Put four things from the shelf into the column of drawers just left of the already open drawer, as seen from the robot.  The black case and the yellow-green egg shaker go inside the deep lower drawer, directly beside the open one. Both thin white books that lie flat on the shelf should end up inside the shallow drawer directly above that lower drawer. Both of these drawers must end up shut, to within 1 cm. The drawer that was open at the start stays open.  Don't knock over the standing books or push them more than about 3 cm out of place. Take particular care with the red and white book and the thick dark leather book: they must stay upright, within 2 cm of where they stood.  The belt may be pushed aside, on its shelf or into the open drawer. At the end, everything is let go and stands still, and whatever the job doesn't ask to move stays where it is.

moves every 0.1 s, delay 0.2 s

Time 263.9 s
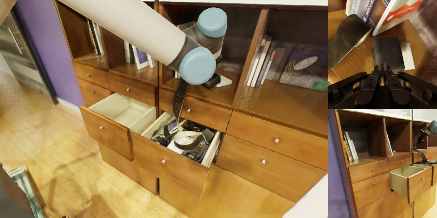C535 R549571417521574563583452528001

hold
hold
hold
hold
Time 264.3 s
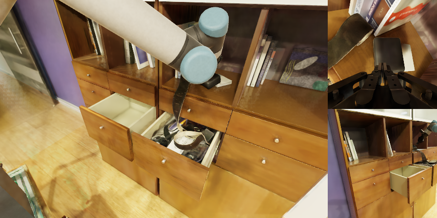C535 R549571416520575564582452531001

R502504505499500500540
R504507509497500499540
R505510513496499499540
R504512514495499499540
R504513515496499499540
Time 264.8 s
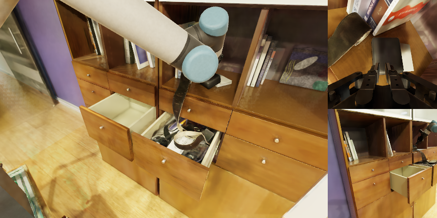C535 R550572418521576562581451532019

R504514515496500499540
R504515514496500500538
R504514514496500500527
R501512510497499500516
